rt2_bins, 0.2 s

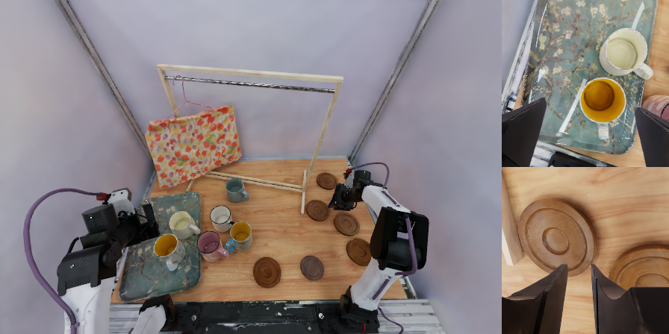R 399 -359 66, 44 21 -87, -23 -91 -33, 25. L 213 364 281, 72 21 -66, 27 -96 0, 90. Camera -55 1 873, 66 1 -75, -1 -100 -3

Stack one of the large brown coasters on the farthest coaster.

0 127 127 121 128 128 128 184 128 128 128 128 128 128 0
